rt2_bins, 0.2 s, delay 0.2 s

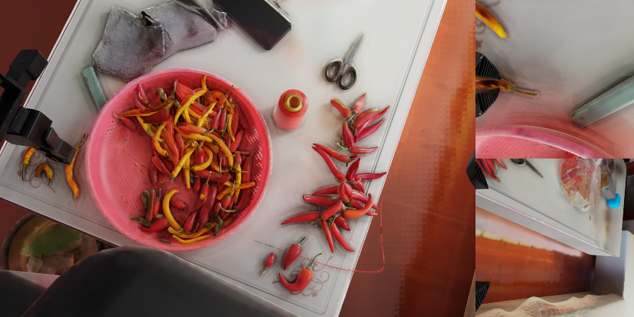R 465 -344 198, 77 22 -59, 26 -97 -2, 94. L 197 385 24, -14 -41 -90, 15 -91 39, 8. Camera 155 2 967, 17 7 -98, 37 -93 0

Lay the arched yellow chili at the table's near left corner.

0 128 128 128 128 128 128 0 128 128 128 128 128 128 200
